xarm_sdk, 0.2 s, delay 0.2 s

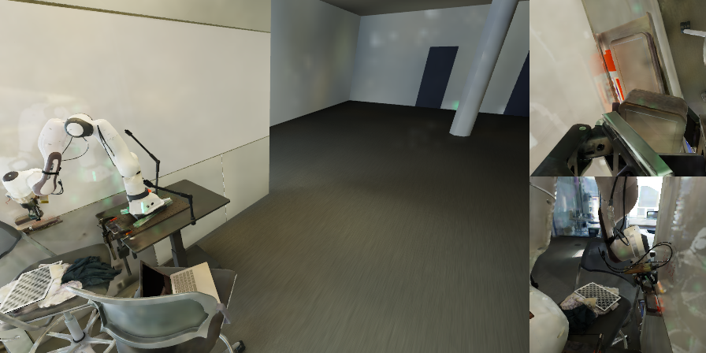R 480 -289 208, -10 -34 -93, 27 90 -36, 57. Camera 516 1583 1074, -68 -59 -43, -66 75 0
arm.set_servo_cartesian([480.2, -289.0, 208.1, -159.1, -0.1, 163.4])
arm.set_gripper_position(552)

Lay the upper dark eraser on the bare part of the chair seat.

arm.set_servo_cartesian([478.7, -287.5, 211.2, -159.1, 0.2, 163.4])
arm.set_gripper_position(167)
